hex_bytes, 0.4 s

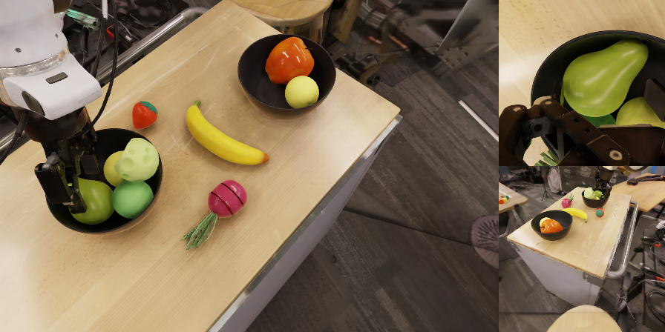R -241 502 218, 3 92 -38, -9 39 92, 79. Camera 553, 0 89 46, 100 0 0

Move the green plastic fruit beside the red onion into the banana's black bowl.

8088108097F97F37FE8E8
